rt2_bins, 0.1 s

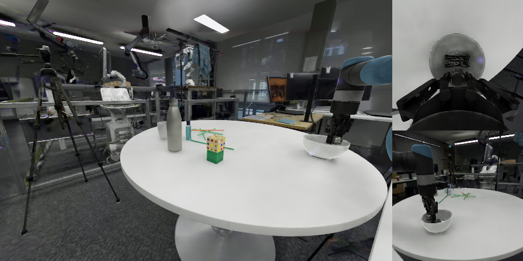R 323 -211 91, 1 -1 -100, -26 -97 0, 42. Camera 175 566 270, 81 -52 -26, -54 -84 1

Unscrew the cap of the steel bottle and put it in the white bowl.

0 128 128 124 128 128 128 250
